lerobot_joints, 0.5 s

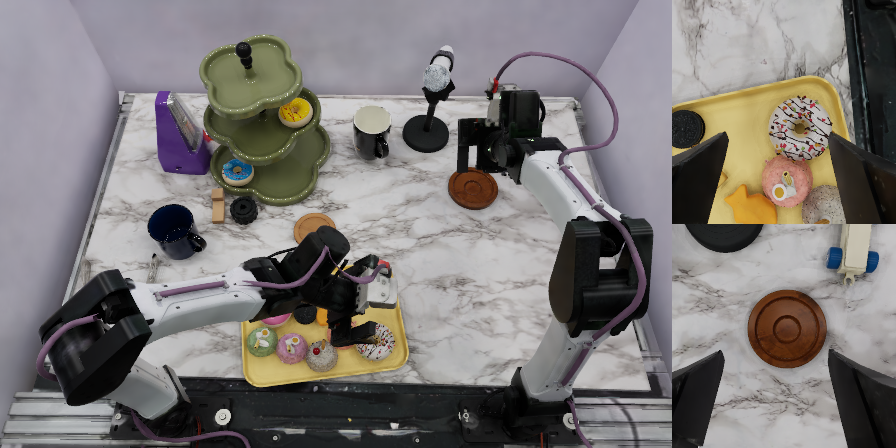R joints 4 103 80 -21 1 0, 477 -275 133, 71 4 -70, 6 -100 0, 86. L joints -55 86 46 -1 31 25, 159 -46 95, -5 -82 -57, -100 7 -2, 83. Camera -165 16 955, 51 0 -86, 1 -100 0
{"right_j1.pos": 3.5, "right_j2.pos": 103.3, "right_j3.pos": 79.9, "right_j4.pos": -21.0, "right_j5.pos": 0.8, "right_j6.pos": -0.4, "right_grip.pos": 100, "left_j1.pos": -54.8, "left_j2.pos": 85.7, "left_j3.pos": 46.1, "left_j4.pos": -1.0, "left_j5.pos": 30.7, "left_j6.pos": 24.9, "left_grip.pos": 97}

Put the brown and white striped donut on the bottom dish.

{"right_j1.pos": 3.5, "right_j2.pos": 103.3, "right_j3.pos": 79.9, "right_j4.pos": -21.0, "right_j5.pos": 0.8, "right_j6.pos": -0.4, "right_grip.pos": 100, "left_j1.pos": -58.8, "left_j2.pos": 87.5, "left_j3.pos": 43.6, "left_j4.pos": 3.4, "left_j5.pos": 26.8, "left_j6.pos": 21.8, "left_grip.pos": 98}
